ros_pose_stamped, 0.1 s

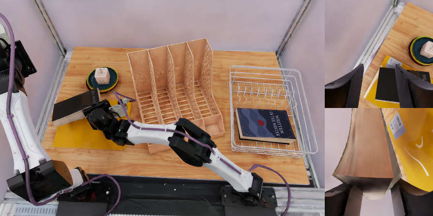R 293 324 132, 77 55 -33, -27 -19 -94, 39. L 312 474 376, 79 42 -44, 47 -88 1, 45. Camera -189 -7 953, 52 3 -85, 3 -100 -2
right_pose: {position: {x: 0.2931, y: 0.3240, z: 0.1323}, orientation: {x: -0.725, y: 0.372, z: -0.265, w: 0.515}}
right_gripper: {position: 0.0392}
left_pose: {position: {x: 0.3122, y: 0.4741, z: 0.3758}, orientation: {x: -0.823, y: -0.210, z: -0.512, w: 0.125}}
left_gripper: {position: 0.0446}

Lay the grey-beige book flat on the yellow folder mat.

right_pose: {position: {x: 0.2938, y: 0.3267, z: 0.0968}, orientation: {x: -0.732, y: 0.373, z: -0.263, w: 0.505}}
right_gripper: {position: 0.0000}
left_pose: {position: {x: 0.3122, y: 0.4741, z: 0.3757}, orientation: {x: -0.824, y: -0.210, z: -0.512, w: 0.125}}
left_gripper: {position: 0.0450}
